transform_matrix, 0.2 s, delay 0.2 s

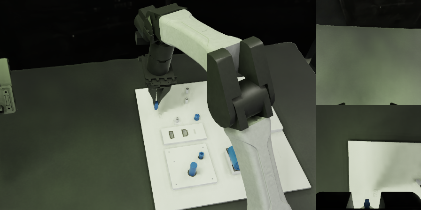R 412 -98 70, 11 10 -99, -1 -99 -10, 7. L 332 253 215, 70 1 -72, 1 -100 0, 73. Camera -107 12 714, 61 -14 -78, -20 -98 2
right matrix: 0.994 -0.007 0.112 0.412 -0.018 -0.995 0.099 -0.098 0.111 -0.101 -0.989 0.070; gripper: 0.007
left matrix: 0.716 0.015 0.698 0.332 0.009 -1.000 0.012 0.253 0.698 -0.003 -0.716 0.215; gripper: 0.073

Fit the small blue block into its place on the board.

right matrix: 0.978 0.023 0.209 0.363 -0.037 -0.961 0.275 -0.118 0.207 -0.276 -0.938 0.072; gripper: 0.000
